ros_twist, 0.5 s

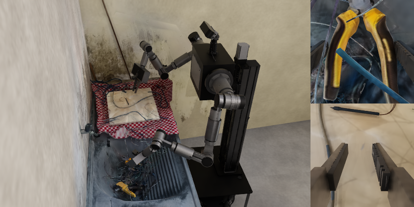R 454 -215 102, 33 16 -93, 41 -91 -2, 26. L 497 289 -86, 40 -44 -80, -74 -67 0, 67. Camera 497 1559 1202, -9 -82 -56, -99 10 0

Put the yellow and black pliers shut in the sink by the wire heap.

right_twist: {linear: {x: -0.019, y: -0.251, z: 0.006}, angular: {x: -0.05, y: 0.17, z: -0.59}}
right_gripper: {position: 0.026}
left_twist: {linear: {x: 0.000, y: 0.000, z: -0.034}, angular: {x: 0.00, y: 0.00, z: 0.00}}
left_gripper: {position: 0.026}
